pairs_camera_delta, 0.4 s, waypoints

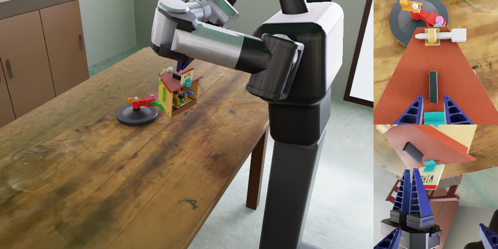R 43 -308 1418, -16 95 -27, 88 26 39, 76. L -23 -198 1380, -45 52 72, 63 -39 67, 22. Camera 788, 0 -86 -51

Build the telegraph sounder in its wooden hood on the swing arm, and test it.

R: grip=-1 | L: position x=-15 y=+17 z=+23 rotation rx=+0.0 ry=+0.0 rz=-0.5 grip=+1
